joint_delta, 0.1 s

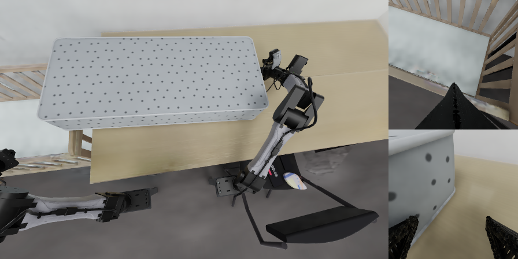R joints -35 148 113 -9 -57 -35, 576 -471 49, 81 46 -38, 47 -88 -5, 94. L joints 70 113 75 -22 32 42, 248 645 62, 65 20 -73, 31 -95 1, 0. Camera 53 -5 711, 29 -11 -95, -14 -99 7

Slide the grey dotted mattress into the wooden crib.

R567458441558505519500
